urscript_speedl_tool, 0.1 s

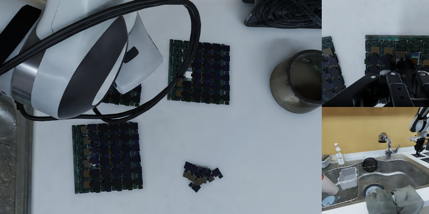R -13 674 216, 1 100 -1, 9 1 100, 15. Camera 699, 12 97 23, 99 -12 0

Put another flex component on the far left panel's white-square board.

speedl(in_tool([0.005, -0.001, 0.000, 0.00, 0.00, 0.00]), a=5)
rq_move(252)
